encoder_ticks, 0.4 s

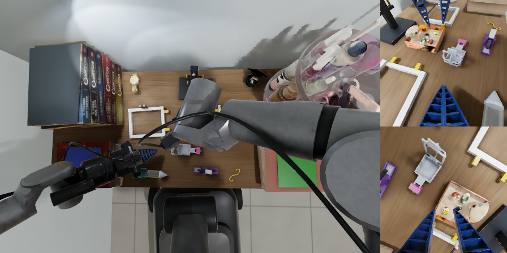R joints -97 -27 113 -79 74 -49 37, 353 -29 70, -8 4 -100, 86 50 -5, 32. L joints -37 67 -86 -96 9 -19 57, 283 127 41, 26 -78 -57, -95 -32 0, 0. Camera 319 -39 700, 7 4 -100, -5 -100 -5
943,1738,3331,1150,2892,1493,2466,32,1623,2812,1072,958,2147,1835,2701,0

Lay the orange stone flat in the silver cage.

941,1859,3351,1310,2977,1401,2557,31,1623,2812,1072,958,2147,1835,2701,0
